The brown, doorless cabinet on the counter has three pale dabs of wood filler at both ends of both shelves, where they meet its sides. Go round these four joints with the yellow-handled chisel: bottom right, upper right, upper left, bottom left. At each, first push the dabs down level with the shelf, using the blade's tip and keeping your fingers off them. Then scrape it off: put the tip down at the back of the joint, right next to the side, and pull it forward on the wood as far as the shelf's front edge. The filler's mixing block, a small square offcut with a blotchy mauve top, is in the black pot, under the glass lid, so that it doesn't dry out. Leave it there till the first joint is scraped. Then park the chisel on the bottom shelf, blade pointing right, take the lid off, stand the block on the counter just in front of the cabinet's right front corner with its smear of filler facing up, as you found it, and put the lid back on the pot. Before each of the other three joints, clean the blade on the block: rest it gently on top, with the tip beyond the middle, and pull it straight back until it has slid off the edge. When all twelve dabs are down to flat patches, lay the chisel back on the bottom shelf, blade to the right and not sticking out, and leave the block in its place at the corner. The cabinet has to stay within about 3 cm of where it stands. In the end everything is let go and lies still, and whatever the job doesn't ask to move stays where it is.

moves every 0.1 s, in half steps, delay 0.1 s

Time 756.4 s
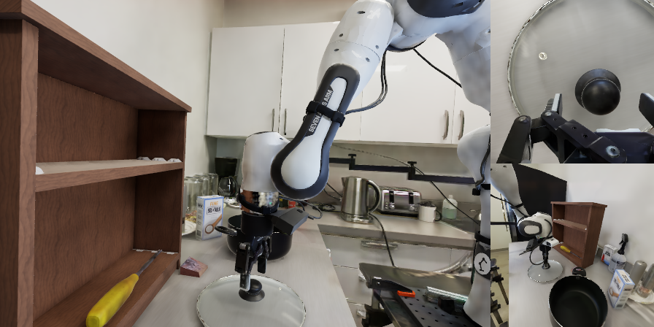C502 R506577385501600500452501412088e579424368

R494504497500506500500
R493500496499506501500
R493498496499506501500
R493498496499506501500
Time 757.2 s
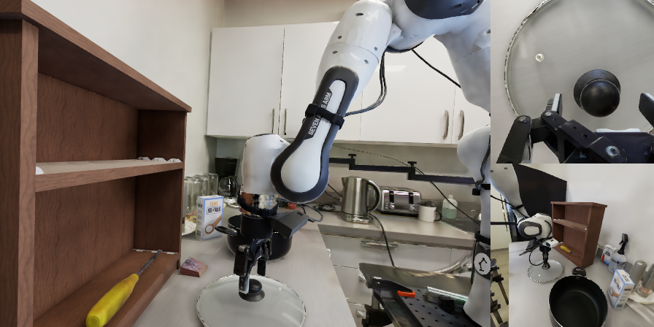C502 R505577384500600500450500414088e578424368

hold
R501502504
R503500506
R501500504
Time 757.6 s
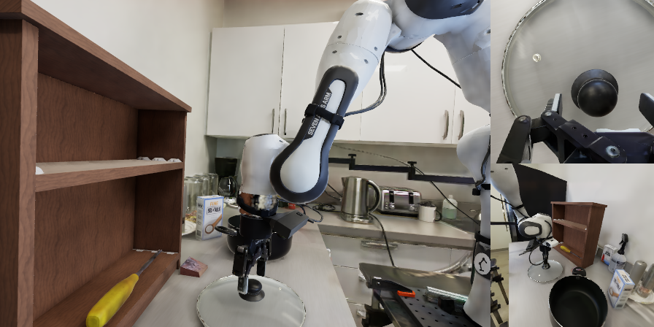C502 R505577384500600500449500414088e578425368

hold
hold
hold
R503500500499500499460
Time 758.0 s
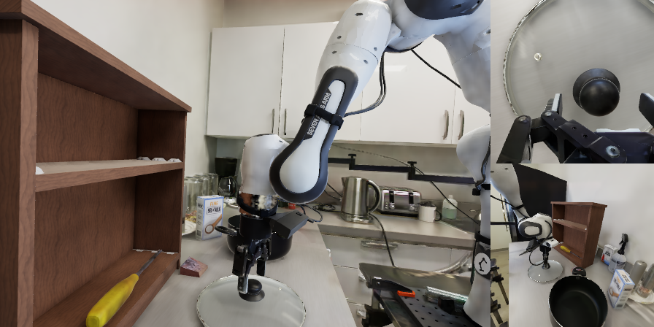C502 R505577384500600500449501414088e578425368

R503500500499500499460
R503500500499500499460
R503500500499500499460
R501498501500500500460
